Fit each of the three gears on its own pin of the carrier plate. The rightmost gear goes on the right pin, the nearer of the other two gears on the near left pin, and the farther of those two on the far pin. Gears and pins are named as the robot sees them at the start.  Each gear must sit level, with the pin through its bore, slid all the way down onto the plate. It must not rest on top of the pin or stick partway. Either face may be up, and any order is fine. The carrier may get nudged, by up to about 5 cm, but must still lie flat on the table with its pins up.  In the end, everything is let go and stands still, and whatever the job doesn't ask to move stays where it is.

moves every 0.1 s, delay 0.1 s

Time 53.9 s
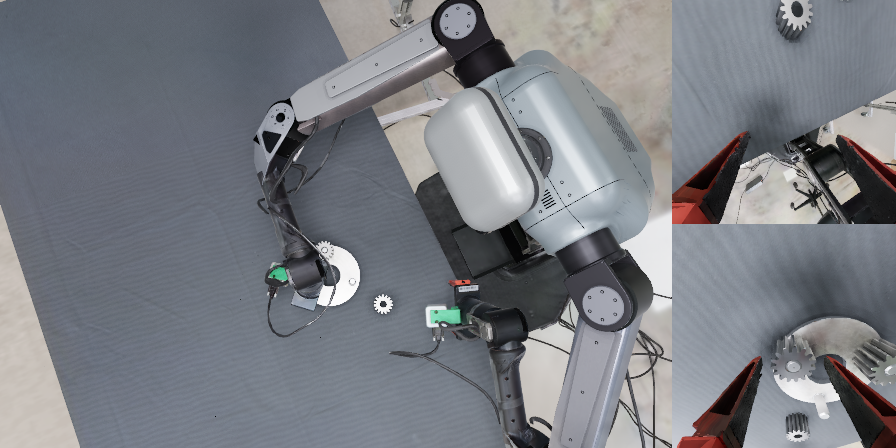C576 R489844299501600500528500596062 L563834292479594529494470595090

R503481499
R506485500
R510489499500501499500
R513493498499501498500
R510495498
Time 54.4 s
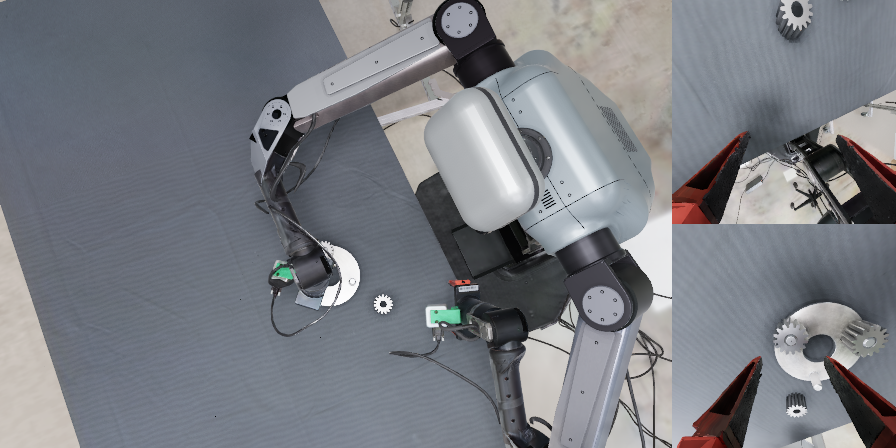C576 R492837299501600500530500596062 L563834292479594529494470595090

R511497498500500498500
R513498497500501498500
R516498495499501498500
R517499496499500498500
R517499496499500497500
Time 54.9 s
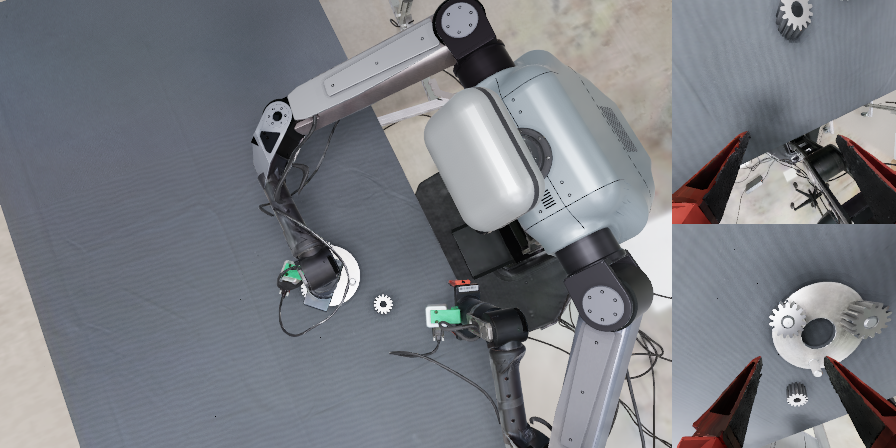C576 R498836298504600499532500595062 L563834292479594529494470595090

R518500496499500497500
R514500497
R514500497499500498500
R515499497499501497500
R517499496499501497500
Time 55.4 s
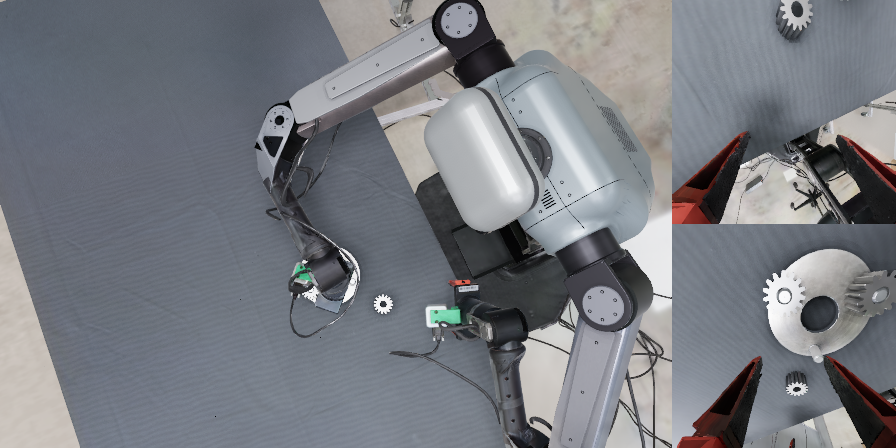C576 R504836296507600498533500594062 L563834292479594529494470595090

R518500496499500497500
R519500496499500497500
R519500496499500497500
R514499497
R514499497499500498500
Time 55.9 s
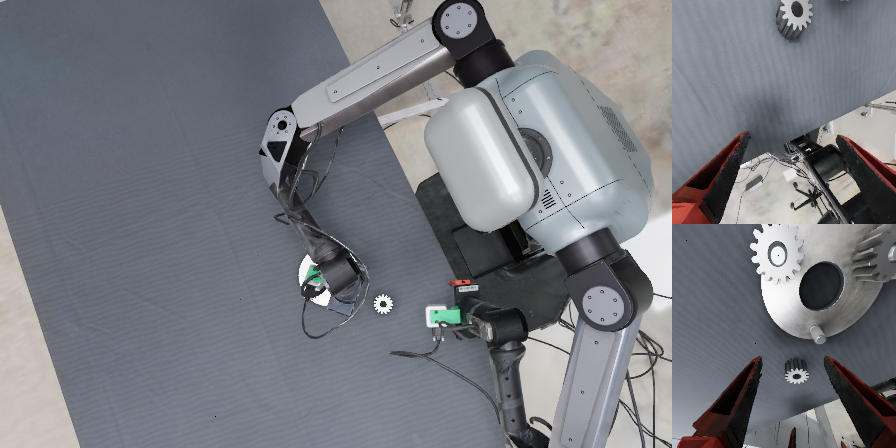C576 R511836295511599496535500594062 L563834292479594529494470595090

R515499497499501498500
R517500497499501497500
R516500497499500497500
R514500497
R513500497499500498500
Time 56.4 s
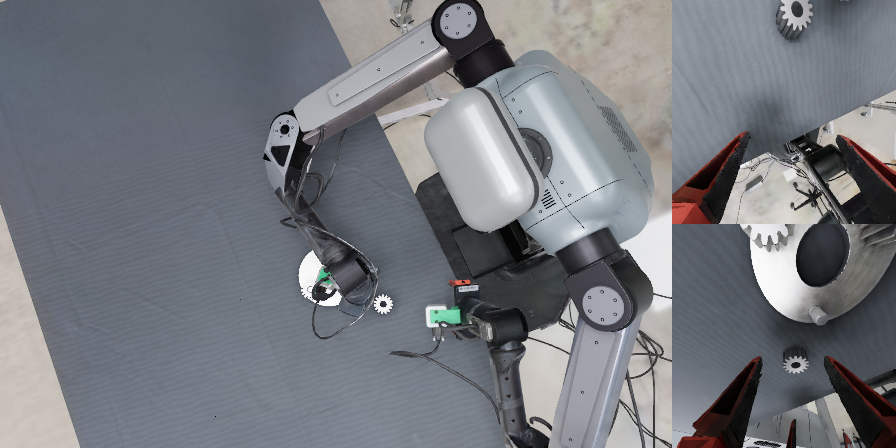C576 R517836293515599495537500593062 L563834292479594529494470595090

R512499497
R510499498499500498500
R509499498
R507500499
R507500499
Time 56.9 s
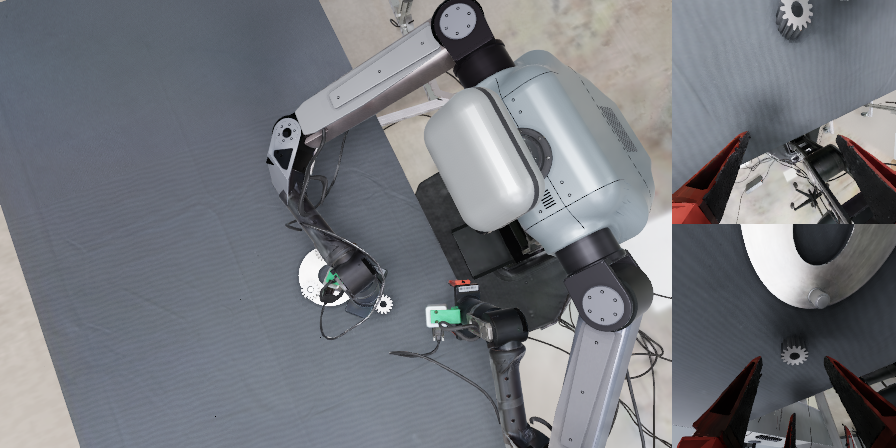C576 R522836293517598494537500593062 L563834292479594529494470595090

R506500499
R507500499
R507500499500500499500
R507500499
R505500499
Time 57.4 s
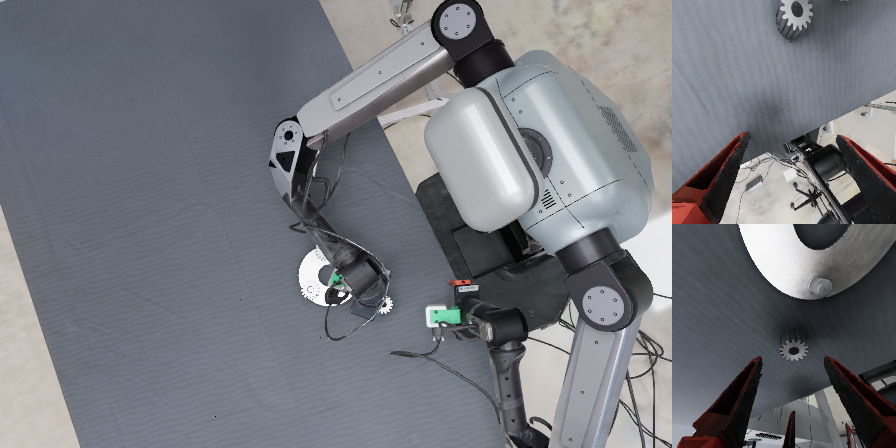C576 R524836292518598493538500593062 L563834292479594529494470595090

R505501499
R505501499
R506501499
R505501499
R505502499
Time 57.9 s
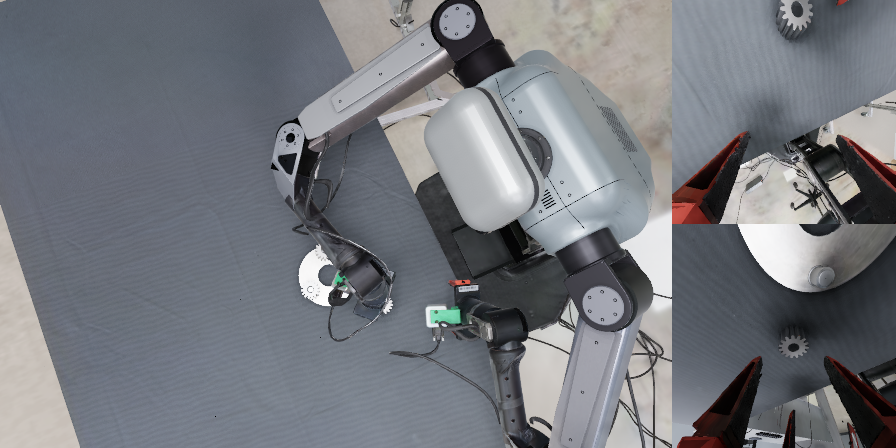C576 R526836291519598493538499593062 L563834292479594529494470595090

R504504500
R503505500
R502503500
hold
hold
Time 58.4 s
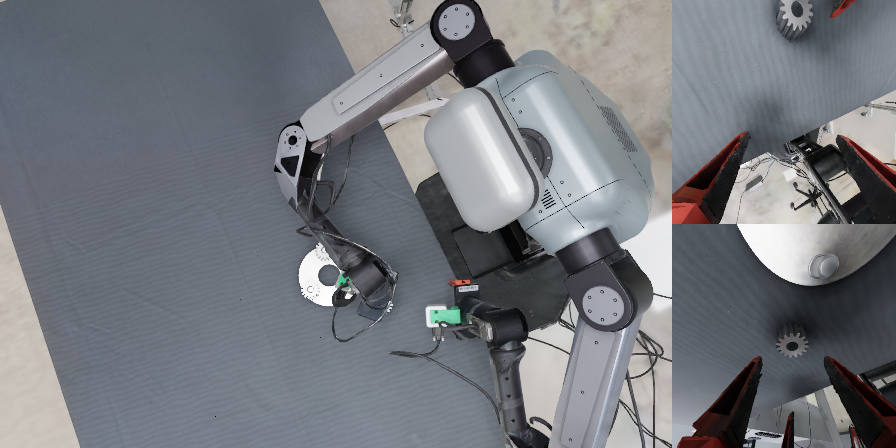C576 R528838291519598493538499593062 L563834292479594529494470595090

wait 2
R500504500
R501508500
R502510501
R502509501
R501508501
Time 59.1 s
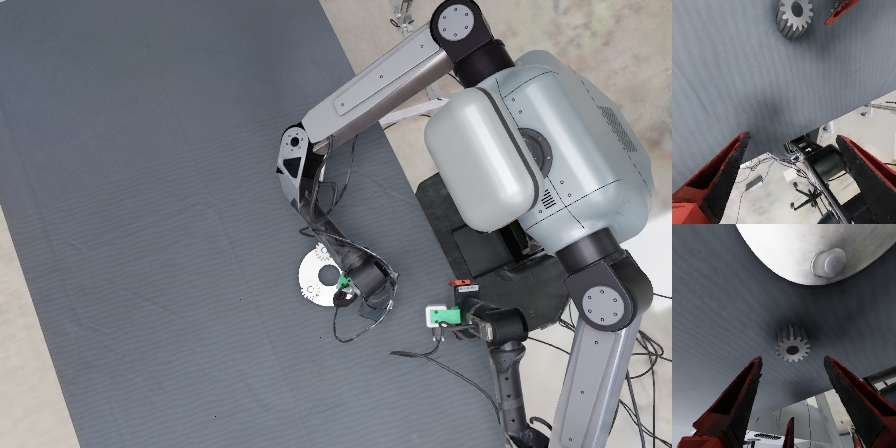C576 R528840291519598493537500593062 L563834292479594529494470595090

R500508501
R500507500
R500504500
hold
hold
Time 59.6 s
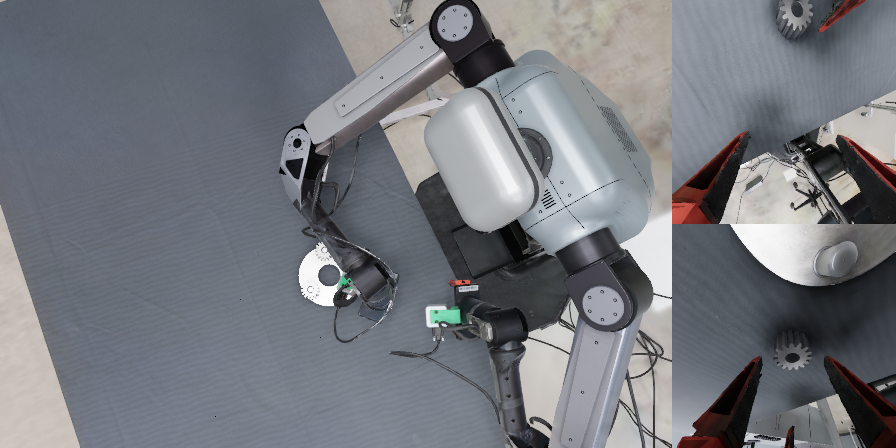C576 R528843292519598493537499593062 L563834292479594529494470595090

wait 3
R500502500
R500504500
R500505501
R500505500
R500505500
R500505500
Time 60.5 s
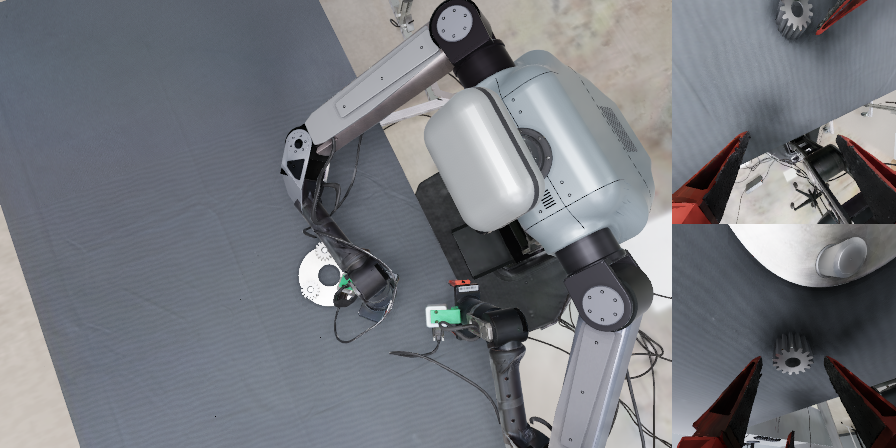C576 R529844292519598493537499593062 L563834292479594529494470595090

R501505500
R500505500
R500505500
R500505500
R500505500
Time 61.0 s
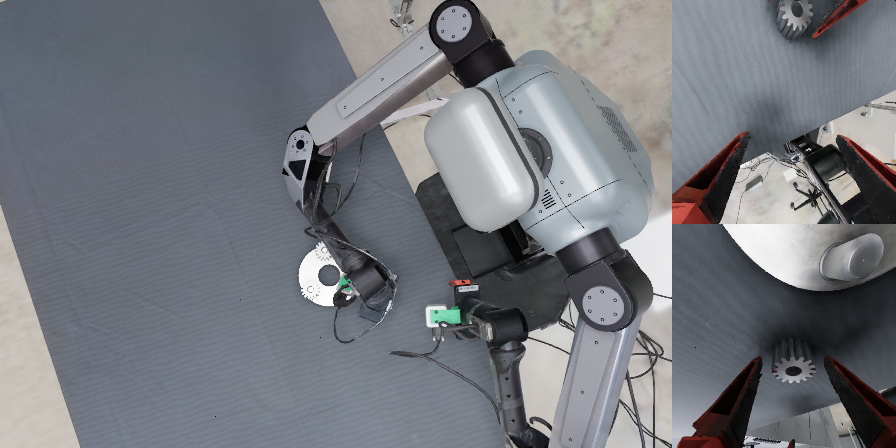C576 R528847292518598493537499593062 L563834292479594529494470595090

R500503500499501500460
R500501500499501500460
R500500500500500500460
R500500500500500500460
R500500500500500500460
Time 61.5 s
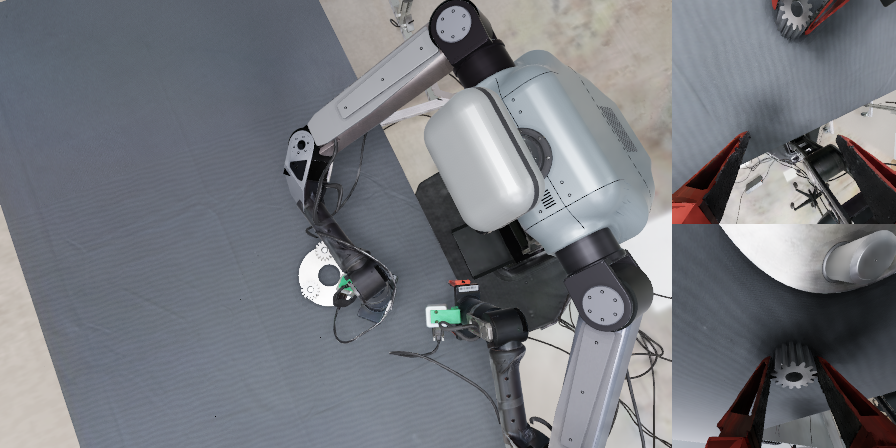C576 R528848292518598493537500593042 L563834292479594529494470595090

R500500500500500500460
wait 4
R500490500
R500480501
R498473500
R494471499
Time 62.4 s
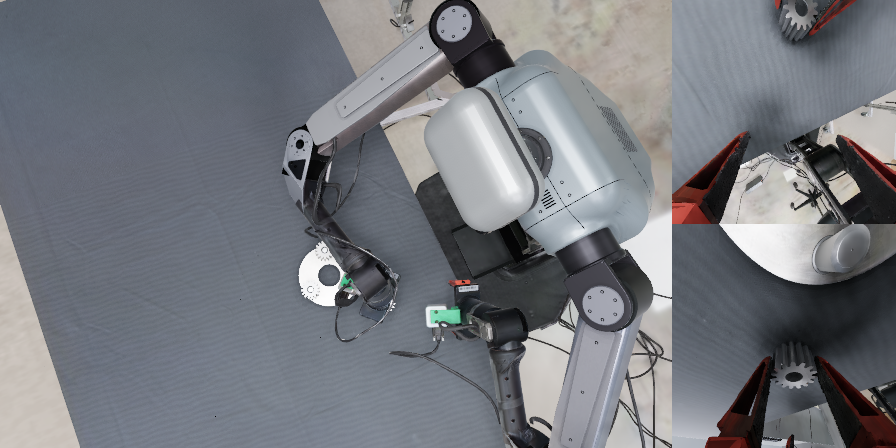C576 R529844292519598493538499592042 L563834292479594529494470595090

R492476502
R490480504
R487487507
R484491507
R487494505
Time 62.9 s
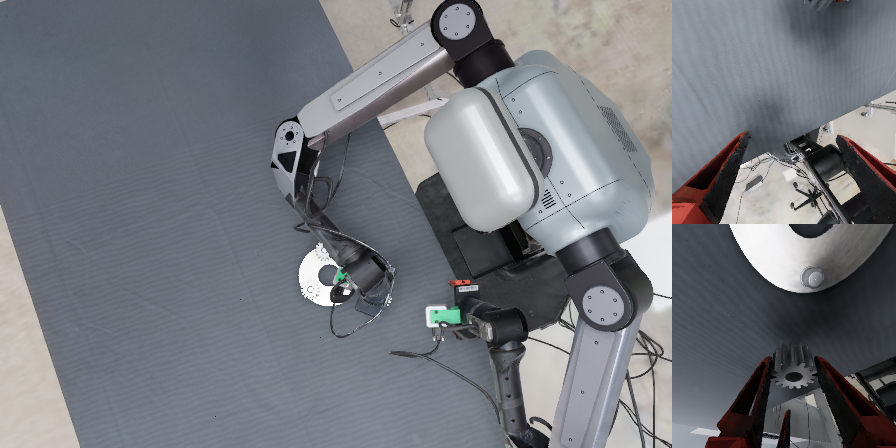C576 R526836294518598494537499593042 L563834292479594529494470595090

R487496506
R487497507
R486498508
R485498507
R490497504
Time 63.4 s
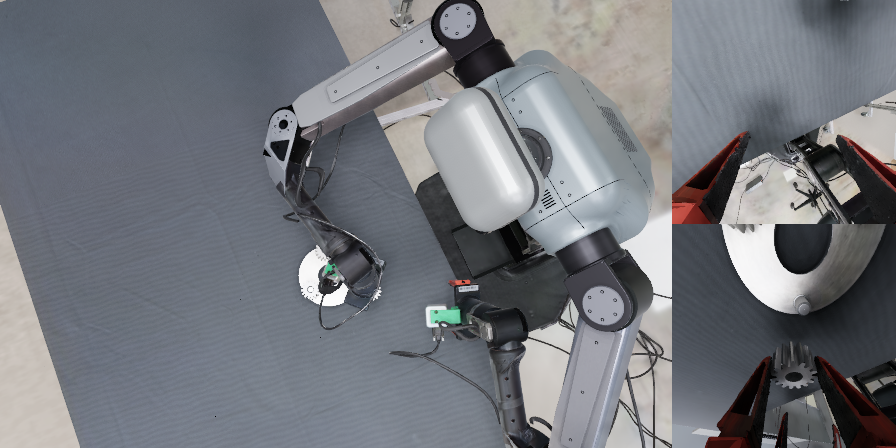C576 R520835297518598494537499593042 L563834292479594529494470595090

R491497504
R491497504
R489497505
R489497505
R490497504
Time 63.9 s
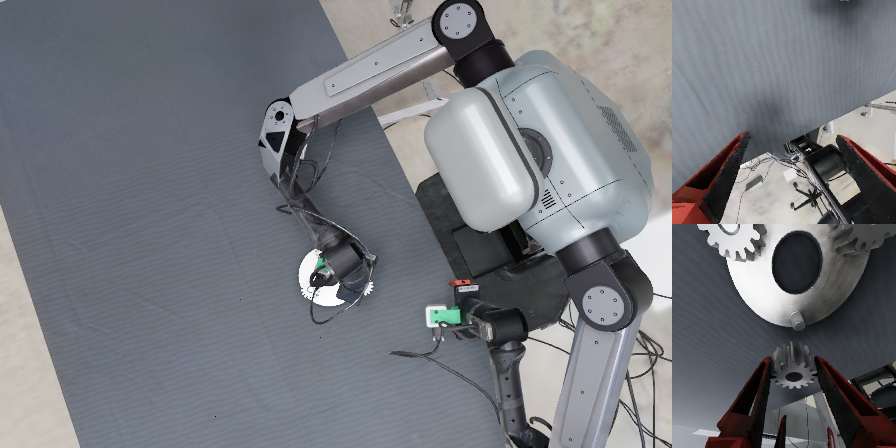C576 R516835300518598494538499593042 L563834292479594529494470595090

R492497503
R493497503
R493498502
R494498502
R494498502
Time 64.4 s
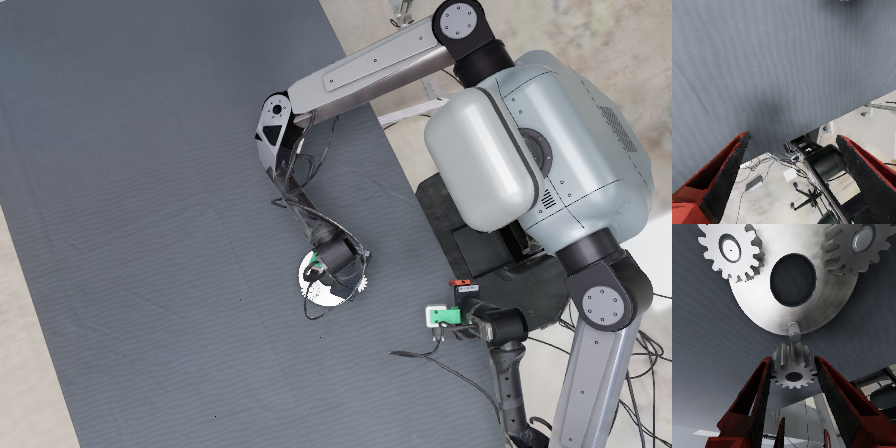C576 R514835302518598494537499593042 L563834292479594529494470595090

R494498502
R494497501
R495498501
R495498501
R494499501
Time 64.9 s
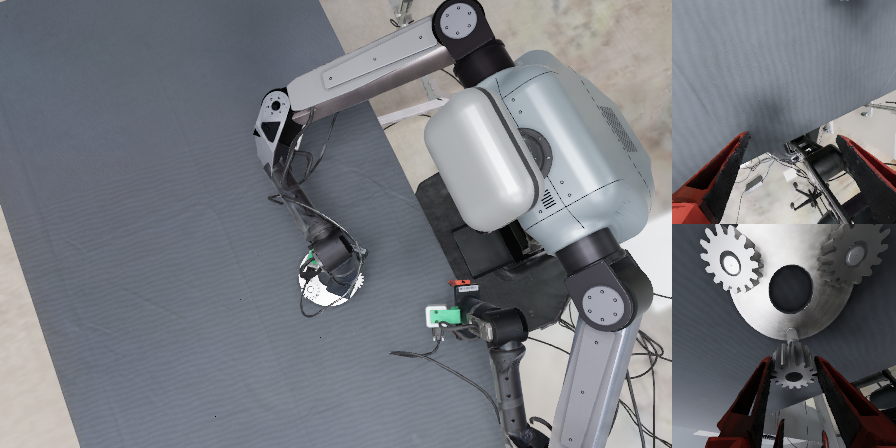C576 R512835303518598494537499593042 L563834292479594529494470595090

R496499500
R496500500
R497502500
R497502500
R498503500
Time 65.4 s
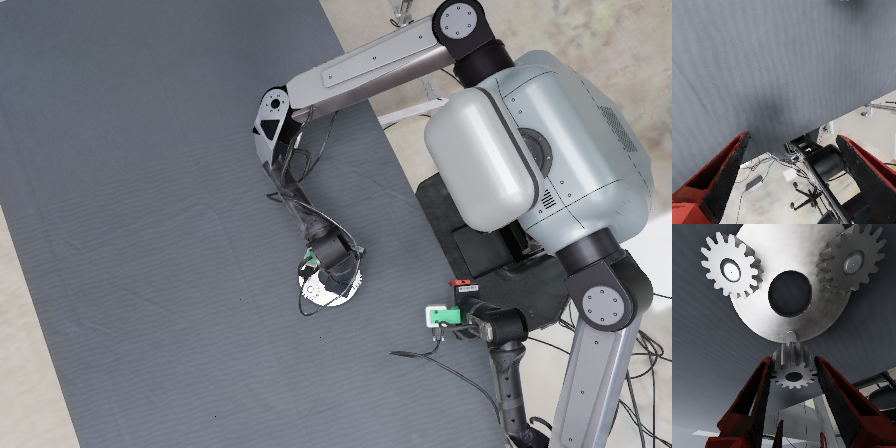C576 R511836304518598494537499593042 L563834292479594529494470595090

R498503499
R498502499
hold
hold
hold
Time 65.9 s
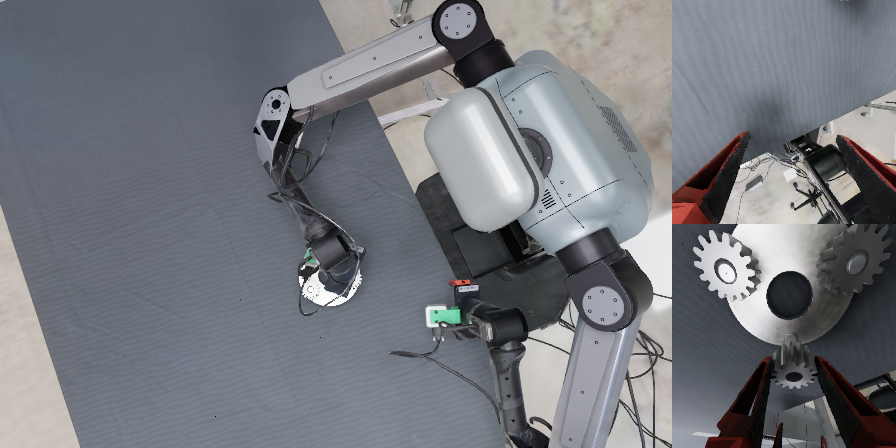C576 R511837304519598493537499593042 L563834292479594529494470595090

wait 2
R501500500
R502501500
R503502501
R503504501
R503505501
R502505501
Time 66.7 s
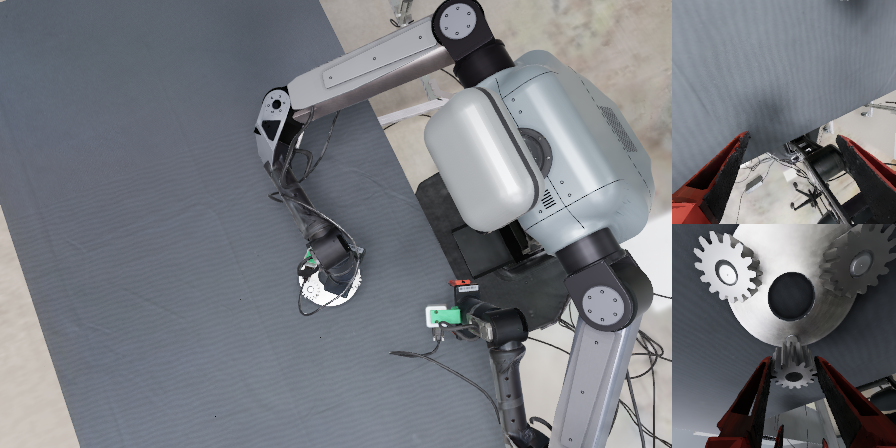C576 R511838304518598493537500593042 L563834292479594529494470595090

R502505501
R502505501
R501505501
R501504500
R501504500
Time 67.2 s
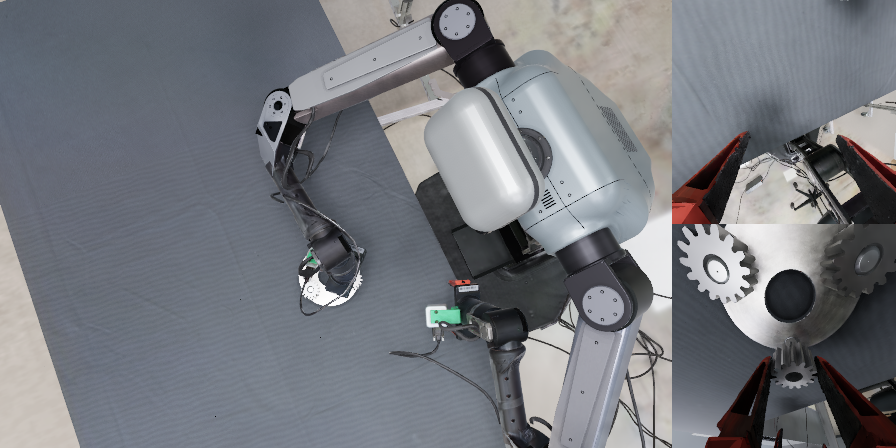C576 R511840304518598493537500593042 L563834292479594529494470595090

R502505500
R501506500
R501506500
R501505500
R501506501
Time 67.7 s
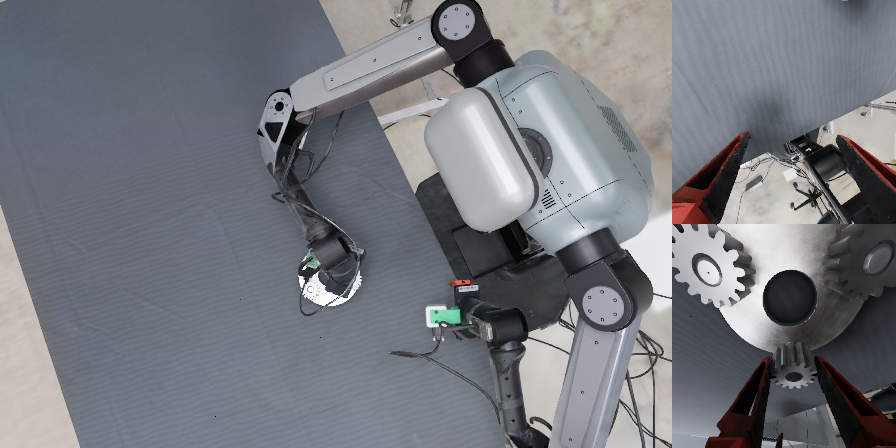C576 R511842304518598493537500593042 L563834292479594529494470595090

R501506501
R501506500
R501505500
R500505500
R500505501
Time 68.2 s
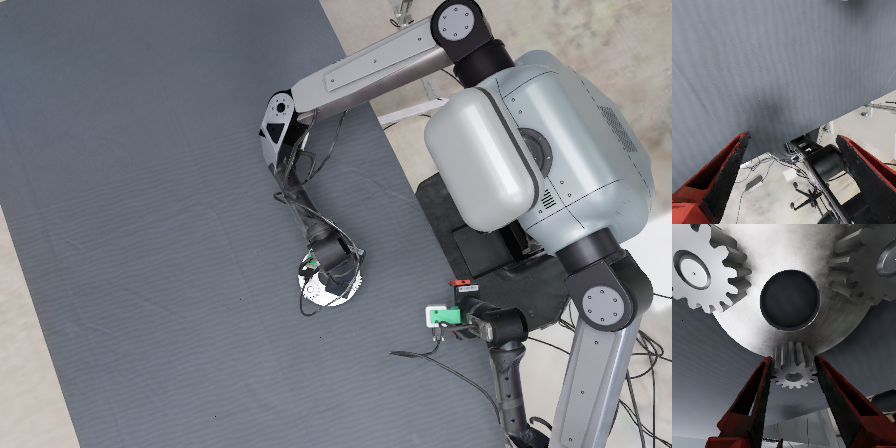C576 R511844304519598493537500593042 L563834292479594529494470595090

R500506501
R500506500
R501506500
R501505500
R499504500
